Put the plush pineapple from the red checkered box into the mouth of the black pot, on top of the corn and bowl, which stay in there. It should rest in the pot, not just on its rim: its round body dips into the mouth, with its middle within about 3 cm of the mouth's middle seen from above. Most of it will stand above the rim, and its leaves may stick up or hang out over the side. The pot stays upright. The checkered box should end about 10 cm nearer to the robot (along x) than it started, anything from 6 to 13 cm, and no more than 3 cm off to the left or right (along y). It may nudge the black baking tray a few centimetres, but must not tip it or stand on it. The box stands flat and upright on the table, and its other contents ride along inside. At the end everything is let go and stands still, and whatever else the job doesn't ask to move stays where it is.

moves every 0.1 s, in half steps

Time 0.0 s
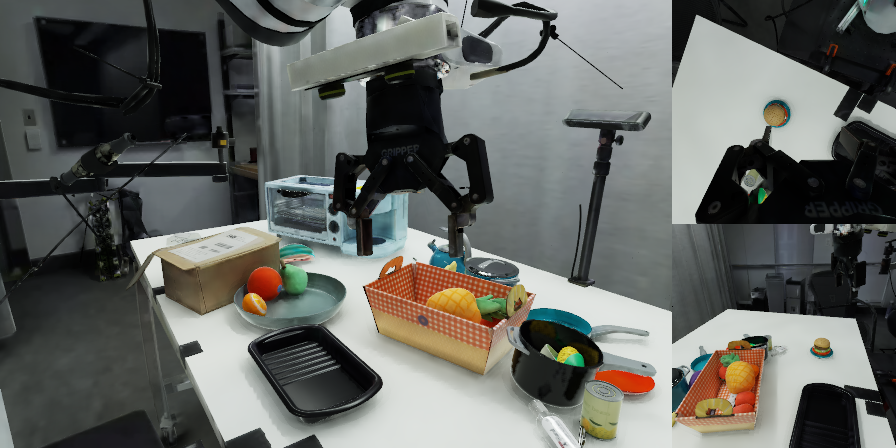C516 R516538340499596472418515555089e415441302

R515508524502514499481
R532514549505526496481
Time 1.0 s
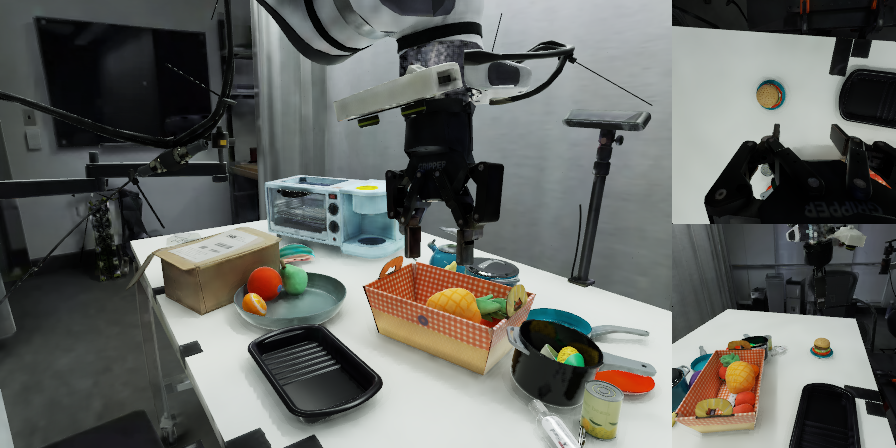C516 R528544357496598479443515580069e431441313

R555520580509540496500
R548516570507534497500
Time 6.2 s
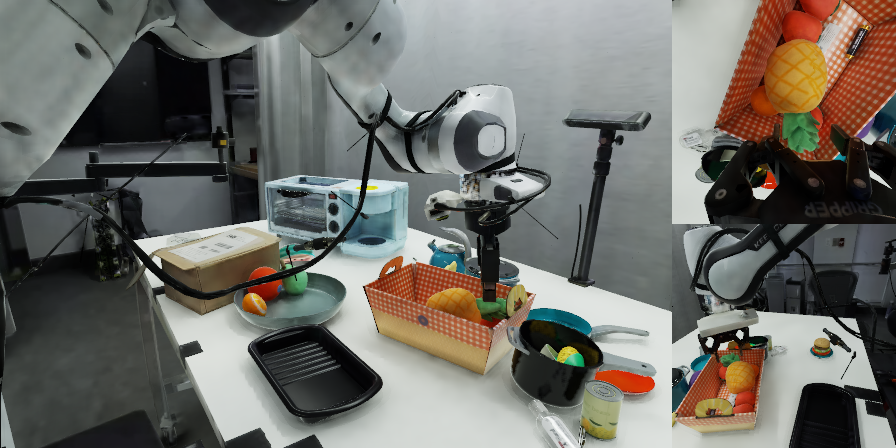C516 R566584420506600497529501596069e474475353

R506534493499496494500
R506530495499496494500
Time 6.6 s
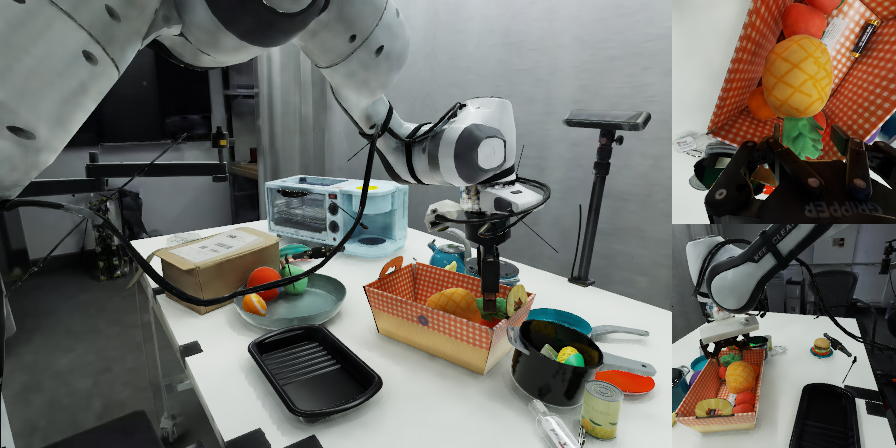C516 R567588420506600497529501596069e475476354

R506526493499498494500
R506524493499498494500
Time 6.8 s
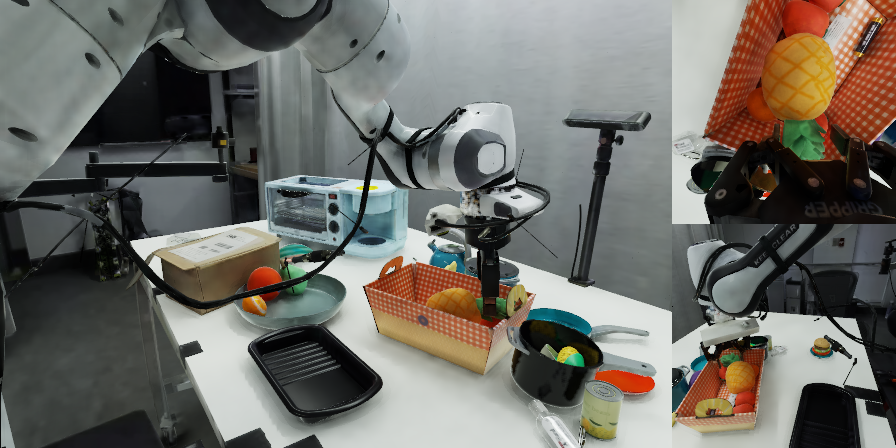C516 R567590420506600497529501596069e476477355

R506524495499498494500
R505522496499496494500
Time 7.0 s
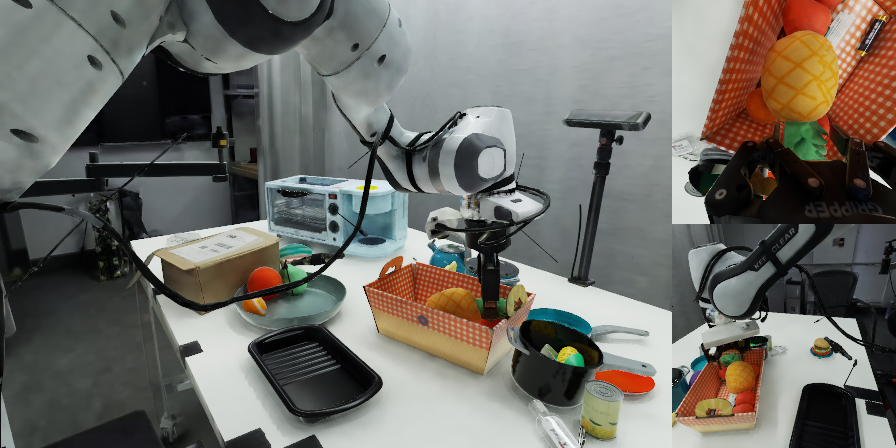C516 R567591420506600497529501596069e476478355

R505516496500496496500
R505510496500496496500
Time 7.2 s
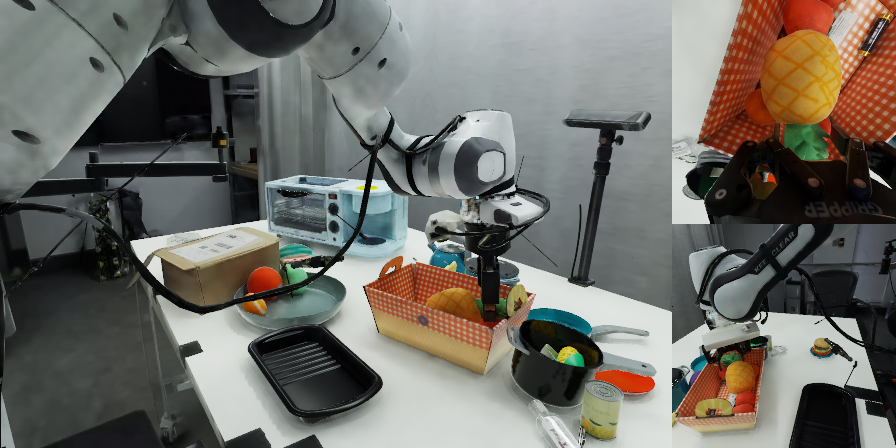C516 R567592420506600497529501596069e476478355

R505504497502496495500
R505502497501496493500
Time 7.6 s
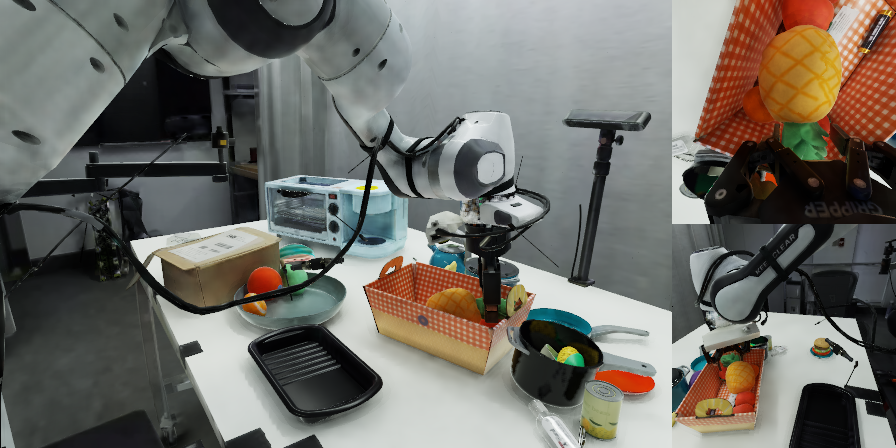C516 R568593420508600497528500596069e476478355

R497502495
R496500495
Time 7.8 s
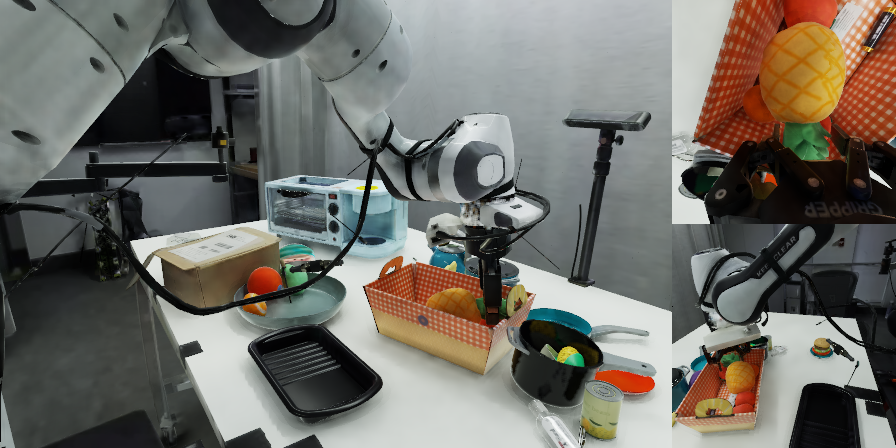C516 R568593419509600497528500596069e476478355

R495498498
R496494500
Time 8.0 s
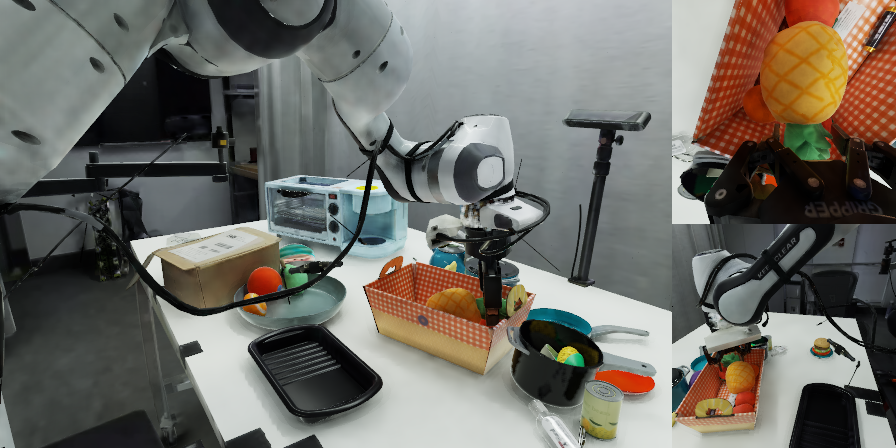C516 R568594419509600497527500596069e476478355

R496492500
R497492499
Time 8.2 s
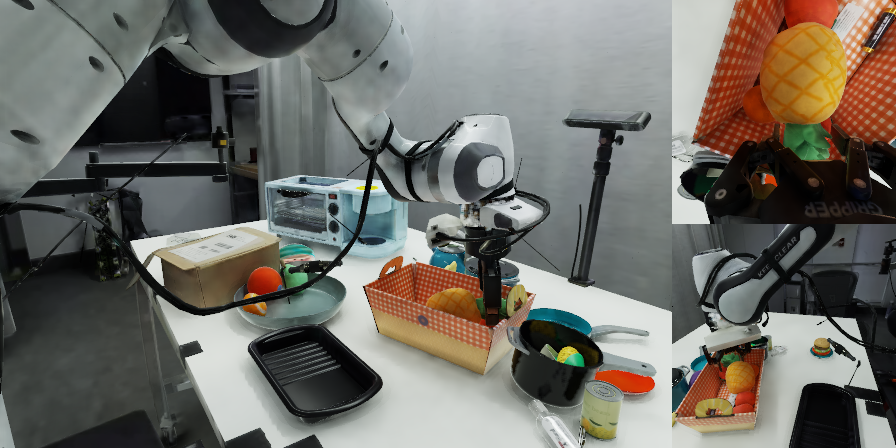C516 R568593419509600498527500596069e476478355

R497494497
R497498497
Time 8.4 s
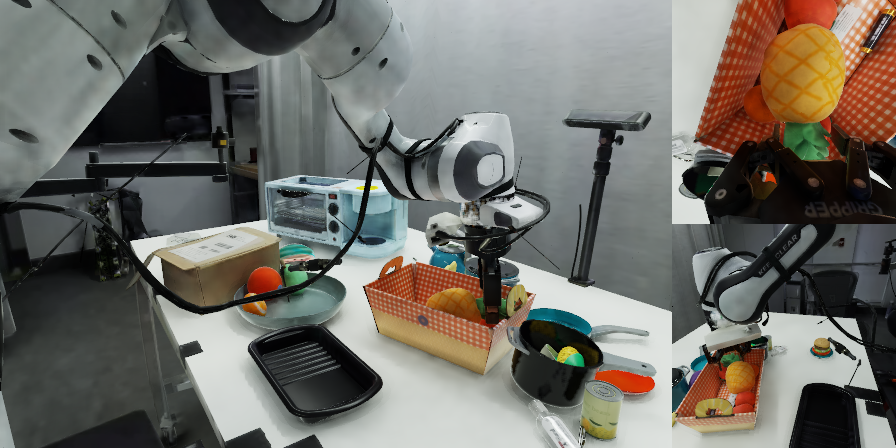C516 R568593419509600498527499596069e476478354

hold
hold
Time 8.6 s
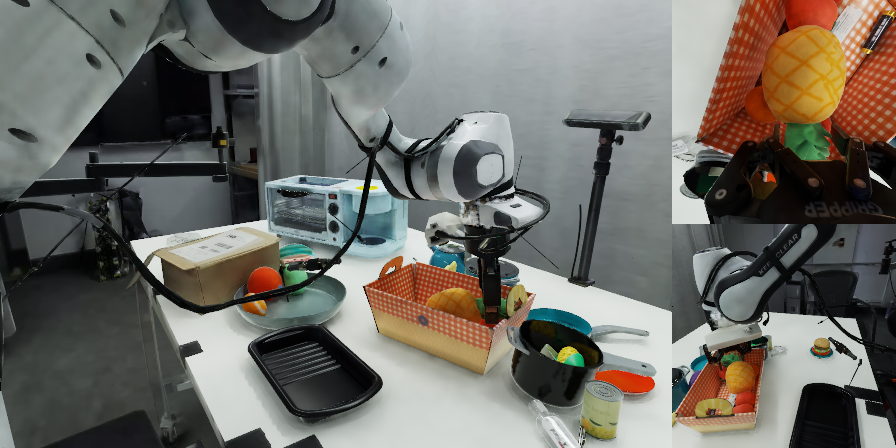C516 R568593419508600498527500596069e476477354

hold
hold
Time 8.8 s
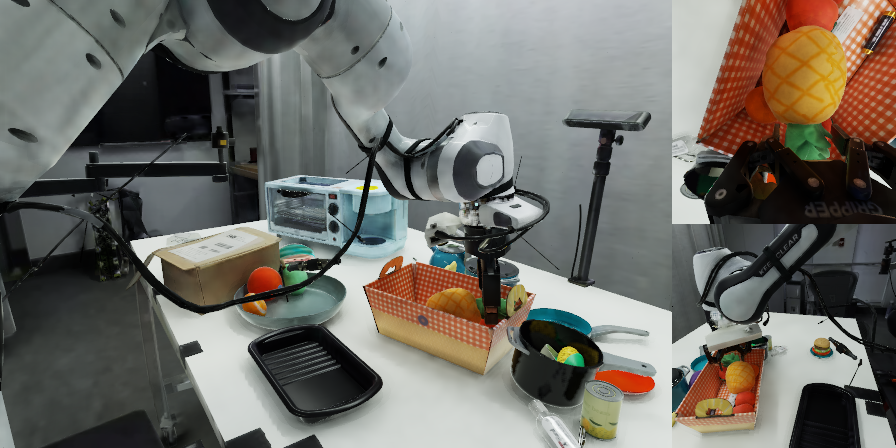C516 R567593419508600498527500596069e476477354

R501500502500500500460
R501500502500500500460
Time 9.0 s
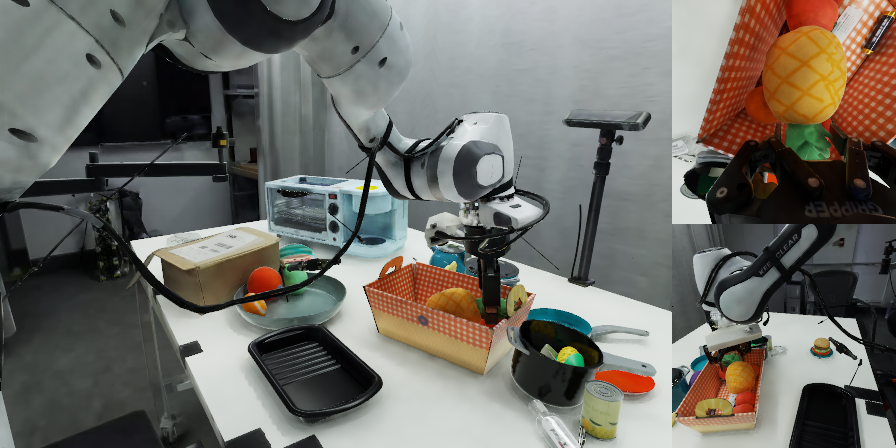C516 R567593419508600498527500596061e476477354

R501500502500500500460
R502502499498500501460
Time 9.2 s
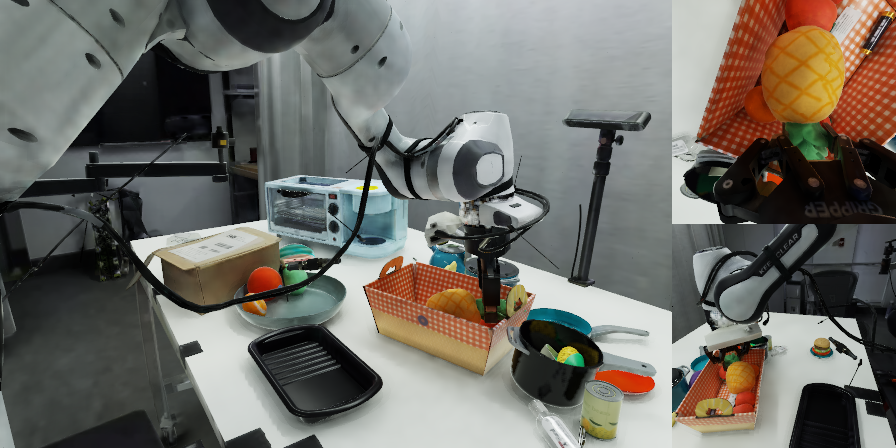C516 R567592419508600498527500596049e476477354

R502502499498500501460
R502502499498500501460
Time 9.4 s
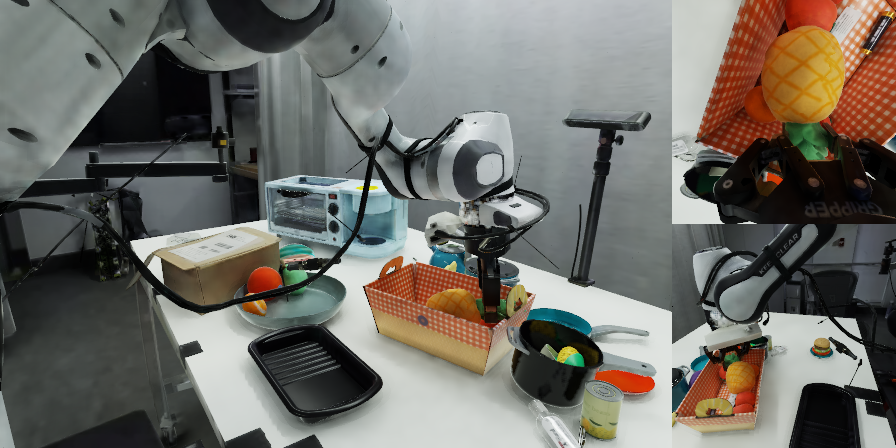C516 R567592419508600498527500596049e476477354

R502502499498500501460
hold
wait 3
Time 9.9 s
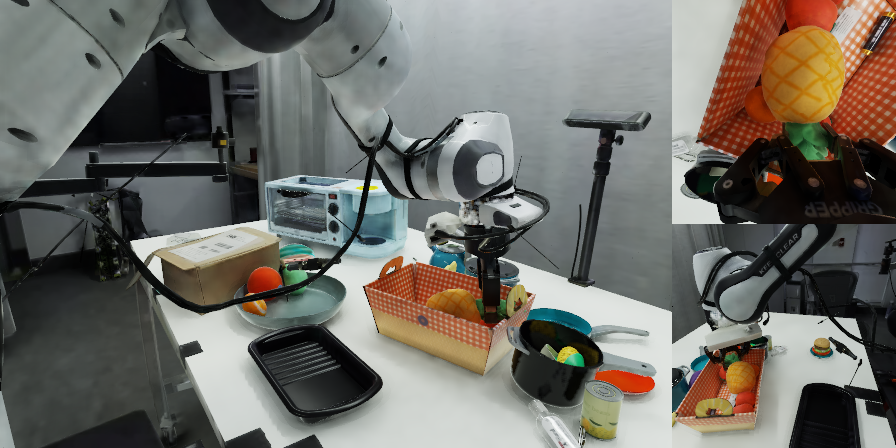C516 R567592419508600498527500596049e476477354

R503482501
R503464501
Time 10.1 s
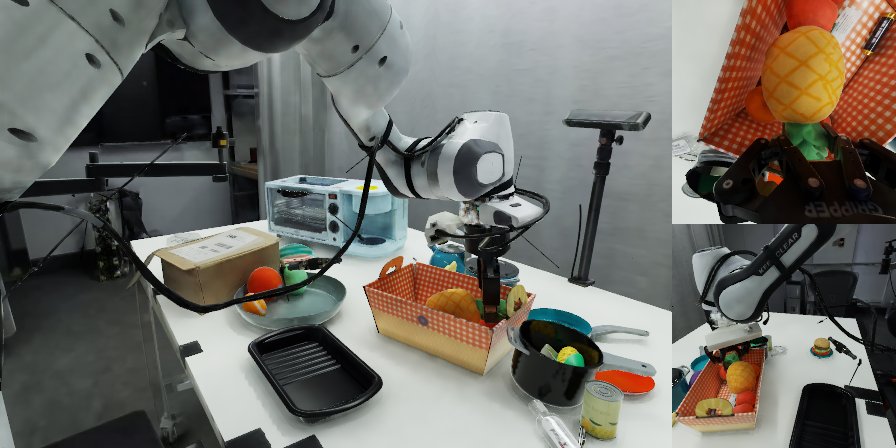C516 R567592419508600497527501596049e476477354

R503424503
R503386503
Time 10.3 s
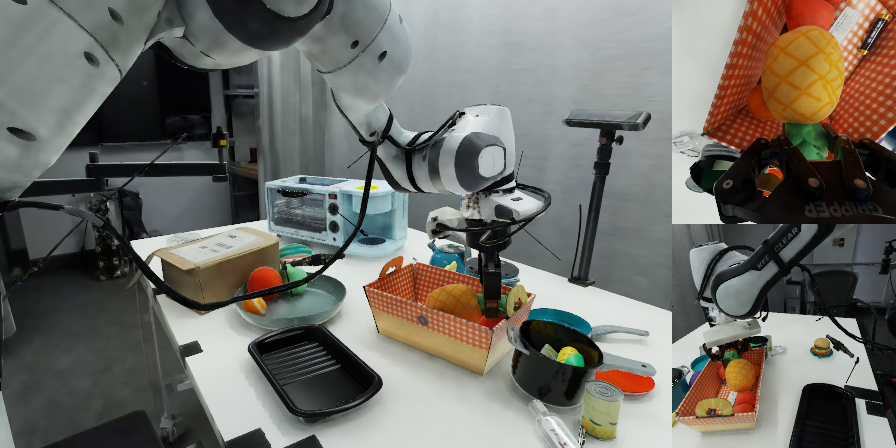C516 R568588419507600497528501596049e475476354

R505358497
R505346491
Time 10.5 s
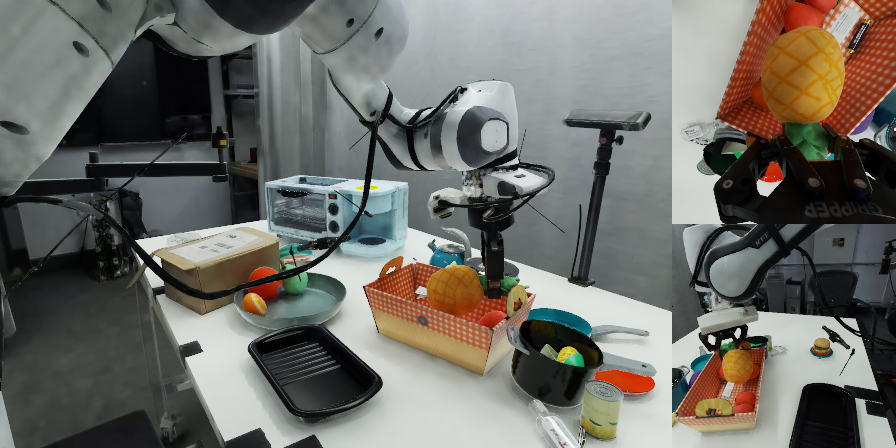C516 R568578419508600497528501596049e474473352

R511348482
R516354473
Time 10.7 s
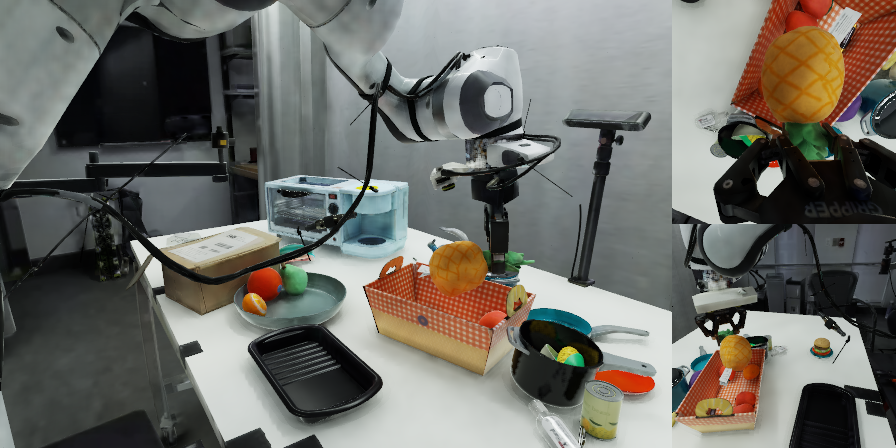C516 R569567418508600497528501596049e472469350

R514400478
R509444487
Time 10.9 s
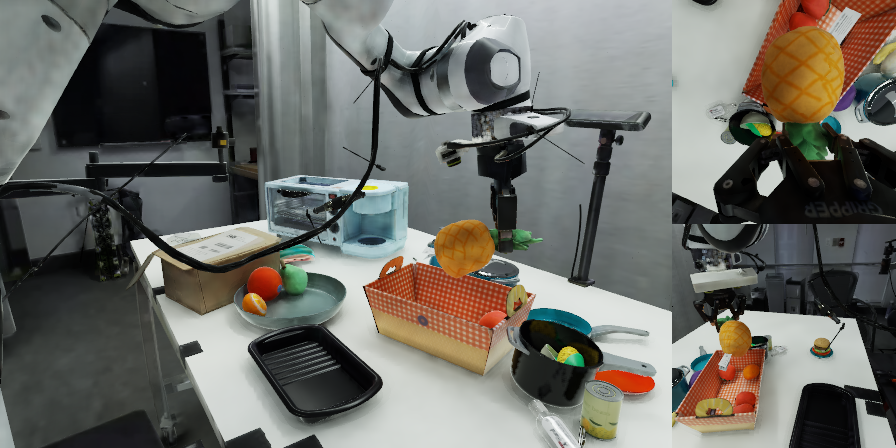C516 R570558416508600497528501596049e471467348

R503482497
hold
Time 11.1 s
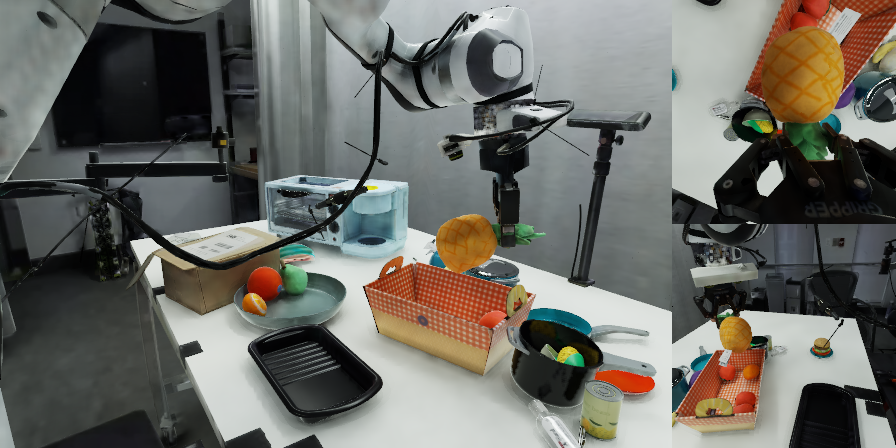C516 R570557415508600496528501596049e470466348

R500502504
R500502504
R500502504
R500500504
R500500504
R500500504
R500500504
R500500504
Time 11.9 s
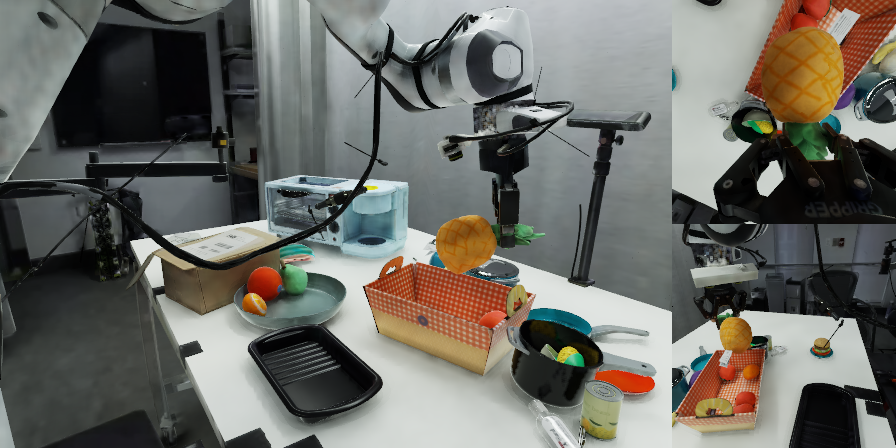C516 R570557415508600497527501596049e470466348

R502500504
hold
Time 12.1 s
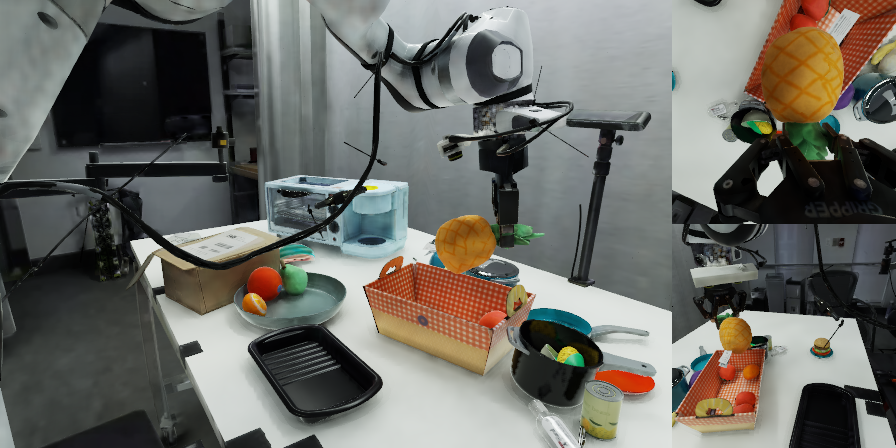C516 R570557416508600497527501596049e470466348

hold
hold
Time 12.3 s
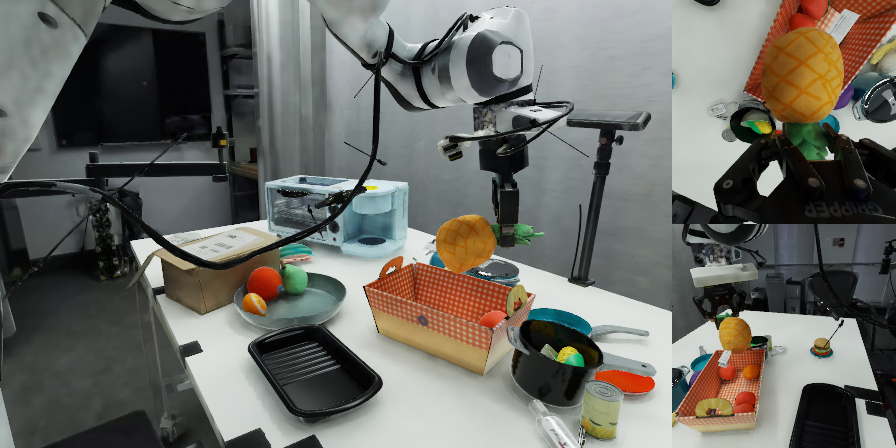C516 R570557416508600497527500596049e470466348

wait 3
R518504476
R538506454502500504490
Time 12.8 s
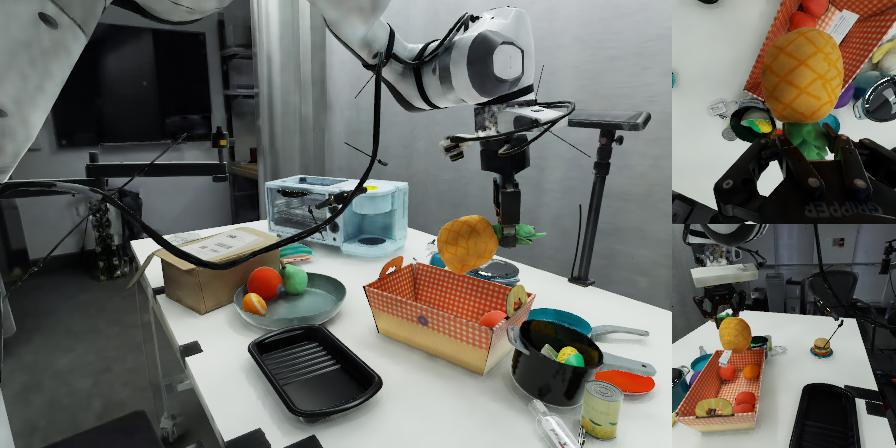C516 R571557415508600497527501596048e471466347

R553506438503500505490
R561506428503500507490
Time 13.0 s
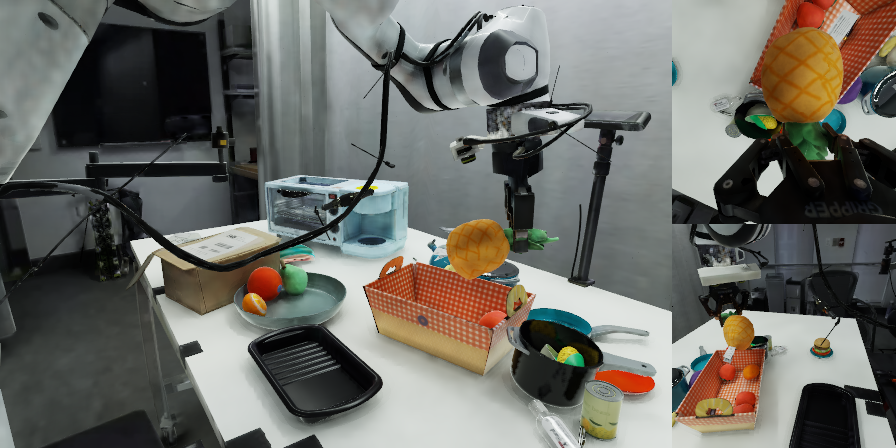C516 R575558409507600498527500596048e472467346

R567506427503500507490
R565504435502500510490
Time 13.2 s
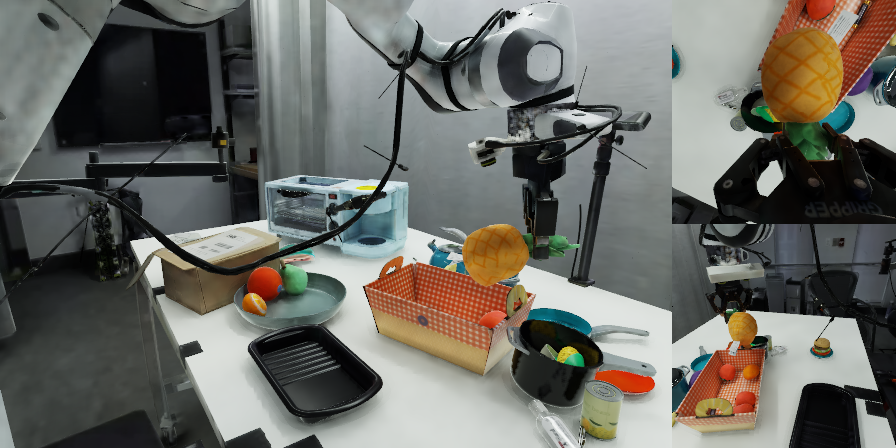C516 R580558403506600499527500596048e474468344

R563504436502500510490
R564502437501500511490
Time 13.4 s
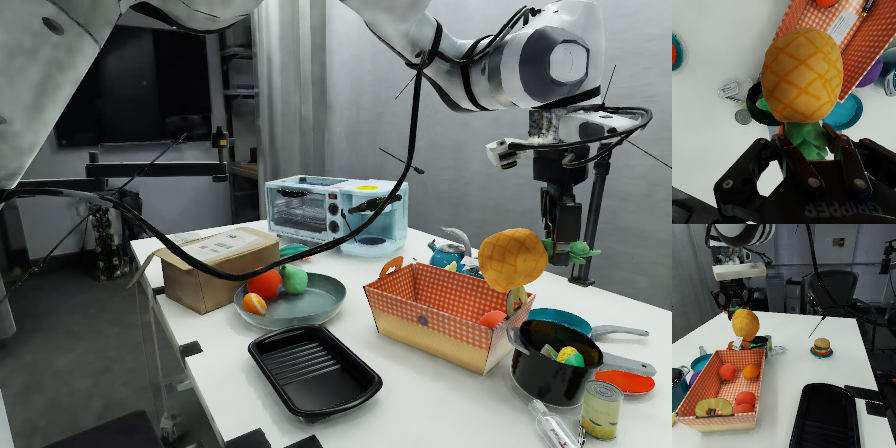C516 R584559398504600499527499596048e477470343

R562502438501500511490
R560516439501500511490
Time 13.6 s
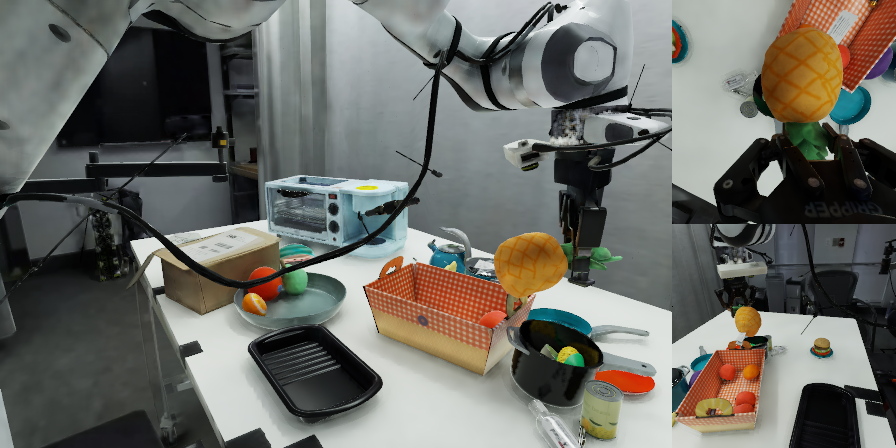C516 R589560393503600500528500596048e480472342

R559530442501500511490
R552536450501500511490
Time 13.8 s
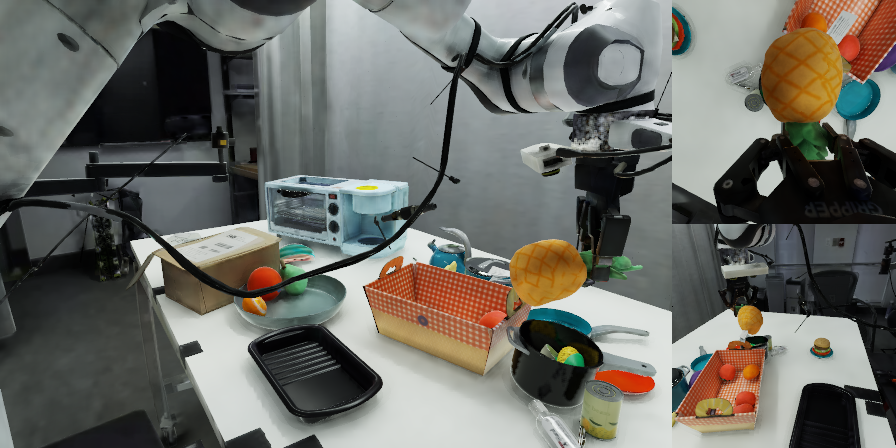C516 R593562388501600500527500596048e483475341

R535554471502500508490
R521564488501500506490
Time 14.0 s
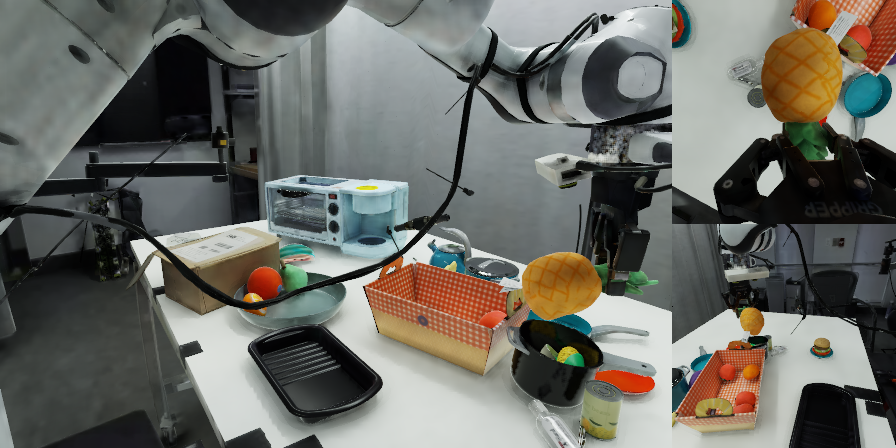C516 R595566385499600500527500596048e486478340

R509564500
R510550507
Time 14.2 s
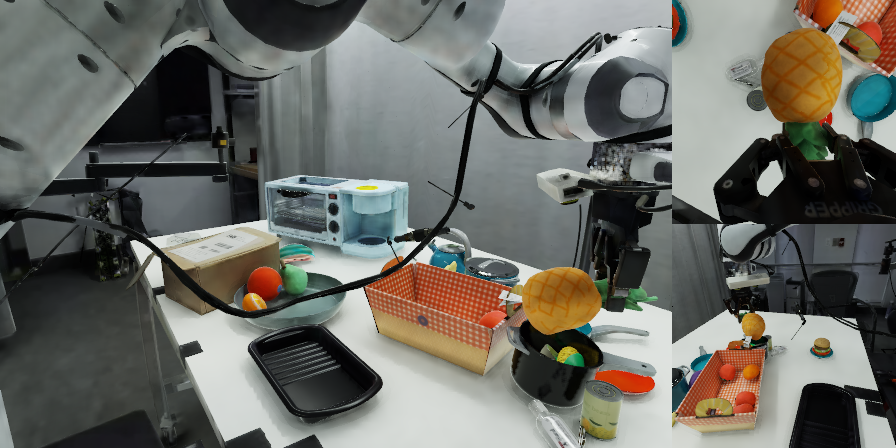C516 R595572384498600500527501596048e487480341

R510540507
R508532507
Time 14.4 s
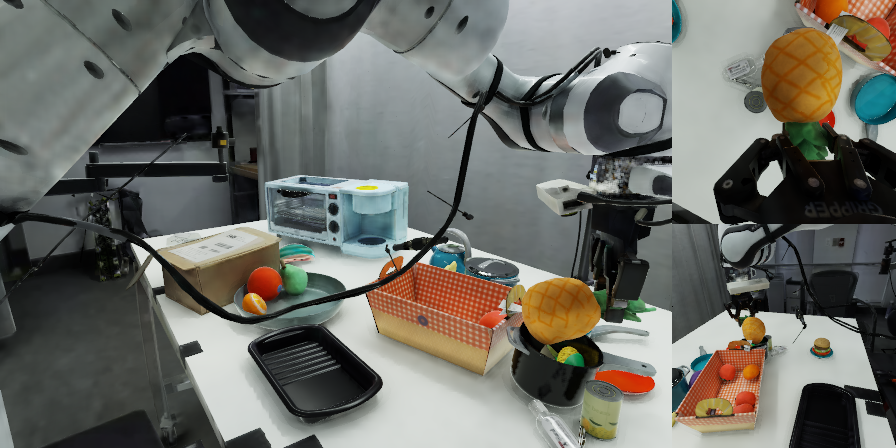C516 R595575384498600499527501596048e488482341

R507526506
R505516506
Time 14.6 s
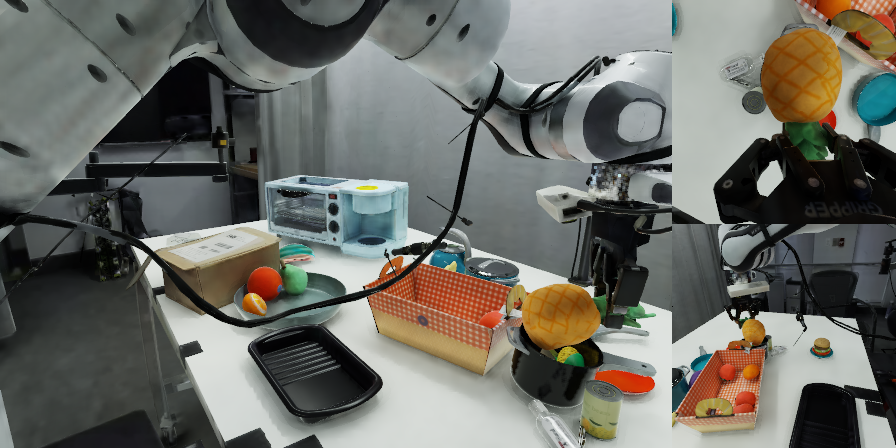C516 R596577384498600499527501596048e488483341

R504514505
R504514505
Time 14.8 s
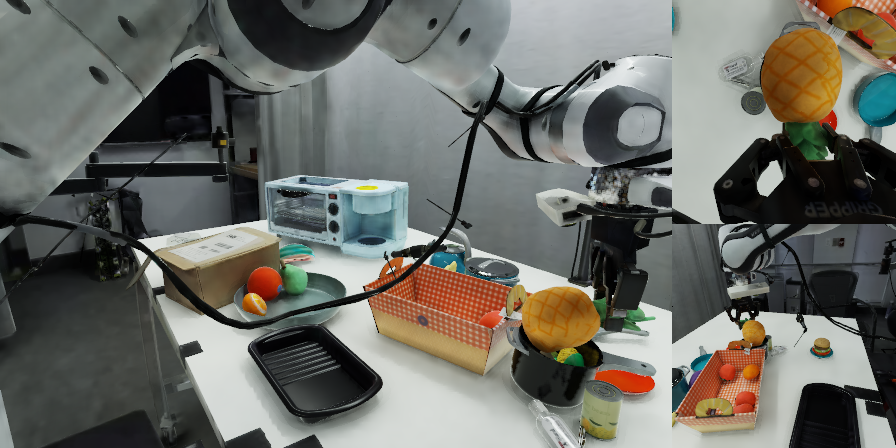C516 R596578385498600499527501596048e489483341

R504518505
R503522505
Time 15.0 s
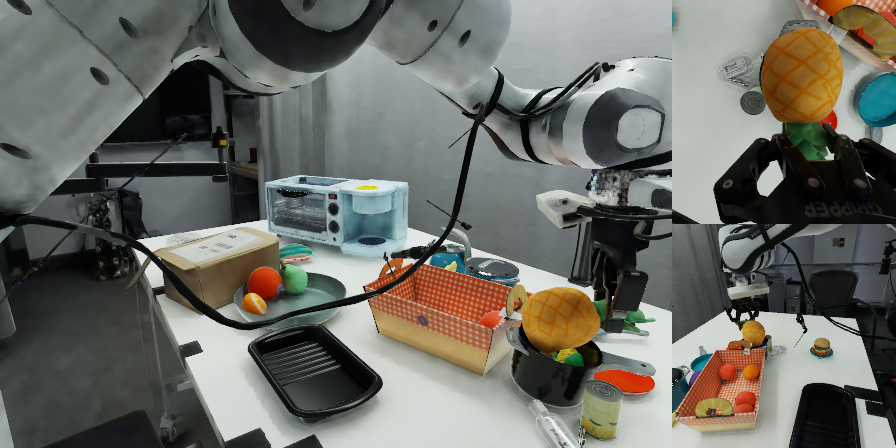C516 R596579385498600499527501596048e489483341

R503524505
R502524504
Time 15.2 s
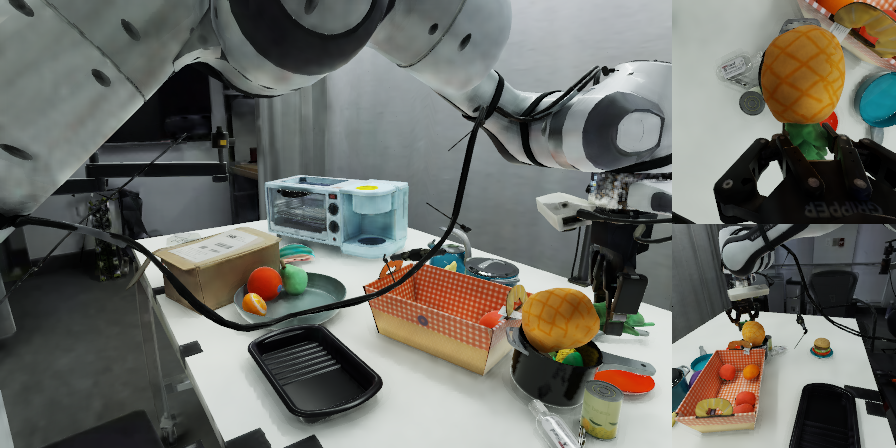C516 R596580385498600499527501596048e489484341

R502518504
R502514504
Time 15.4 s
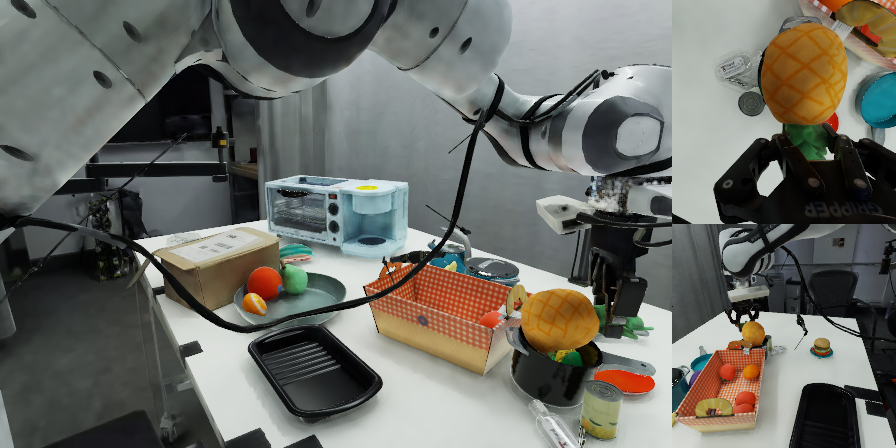C516 R596581385498600499527501596048e489484342

R502510504
R502508504
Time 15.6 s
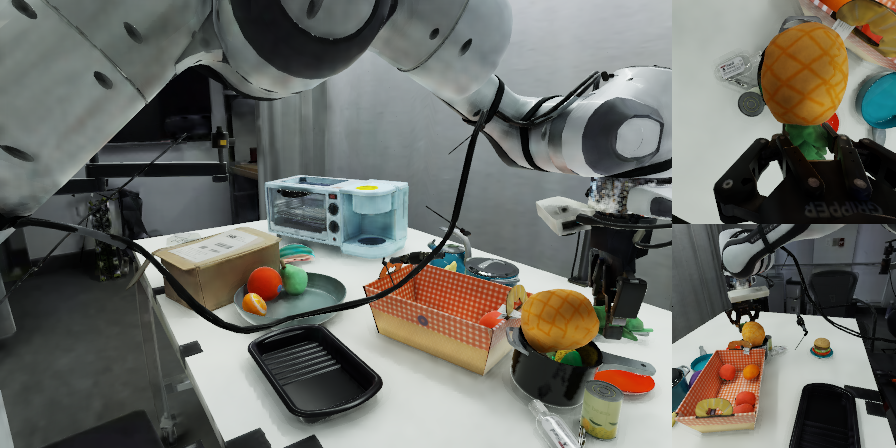C516 R596581385498600499527501596048e489484342

R502506504
R502504504
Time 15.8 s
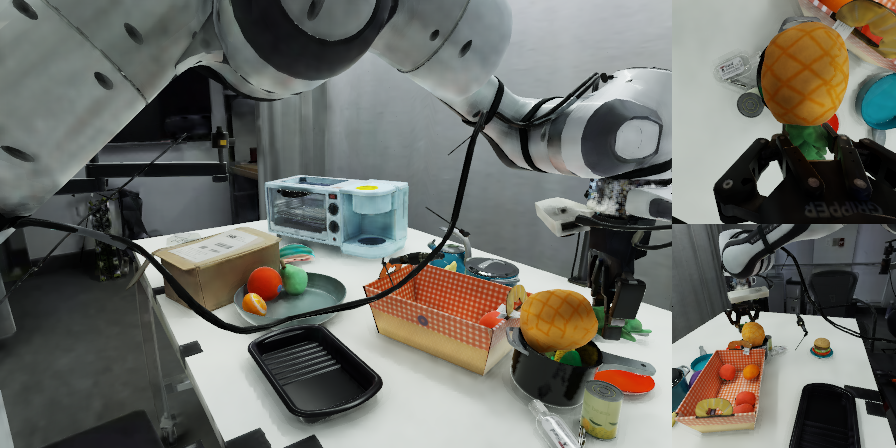C516 R596582385498600500527501596049e489485342

R503502501
hold
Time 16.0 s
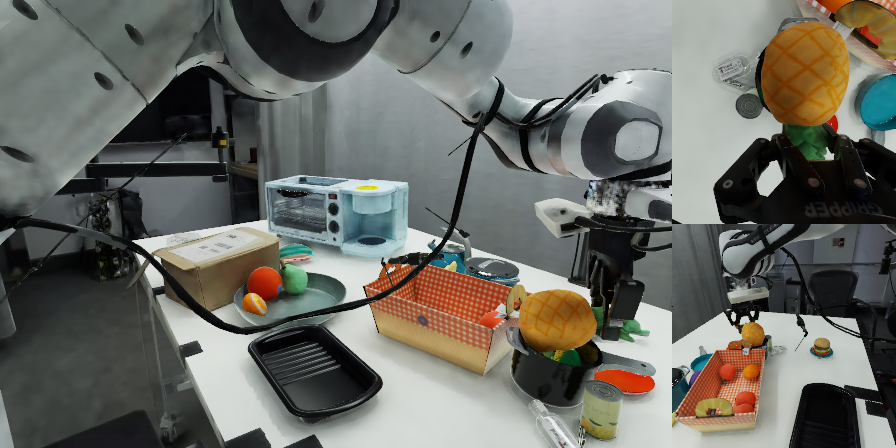C516 R596582385498600500527500596048e489485341

R504500498
hold
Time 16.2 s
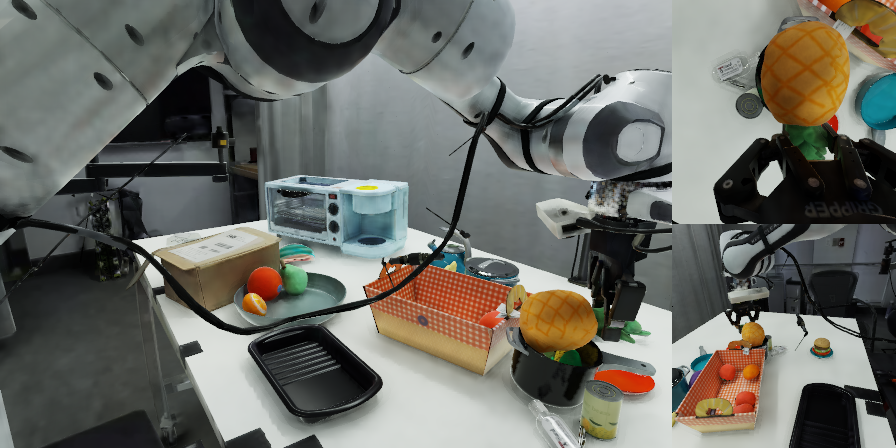C516 R596582385498600501527500596048e490485341

hold
hold
hold
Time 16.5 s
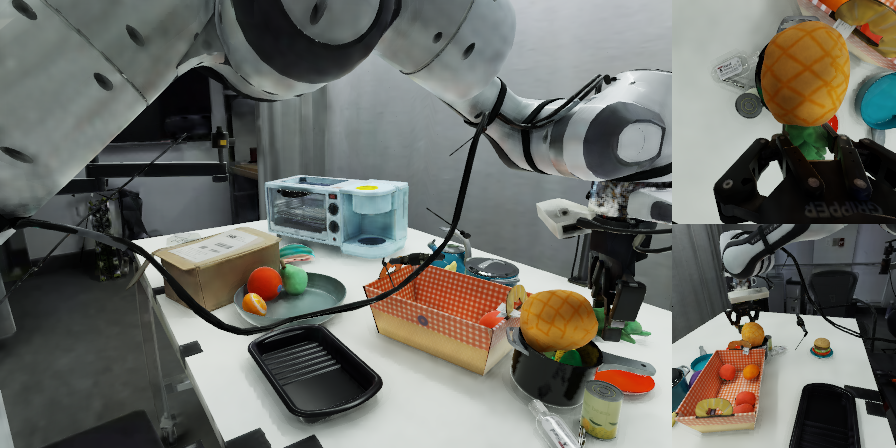C516 R596582385498600501527500596048e490485341

hold
hold
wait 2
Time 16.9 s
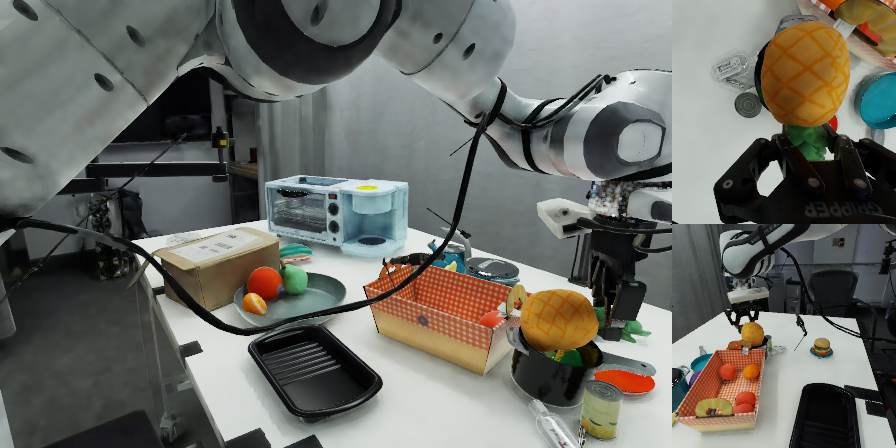C516 R596582385498600501527500596048e490485341

R499498498498500501525
R499498498498500501525
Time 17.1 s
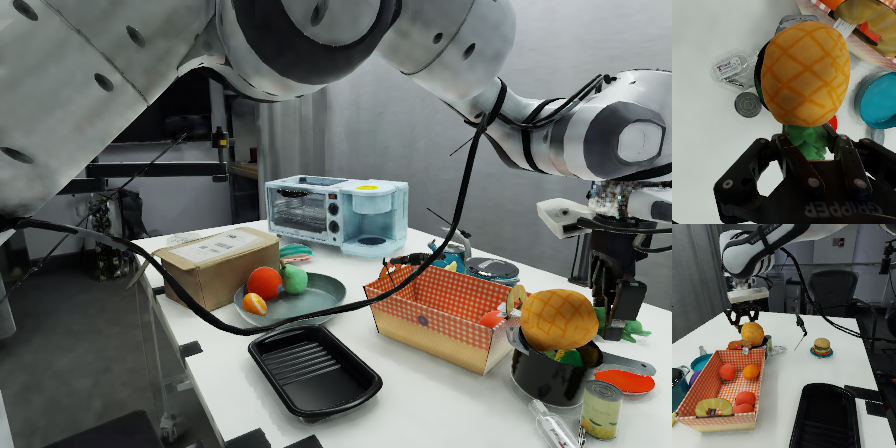C516 R596582385498600501527500596052e490485341

R499498498498500501525
R497500497498500501518
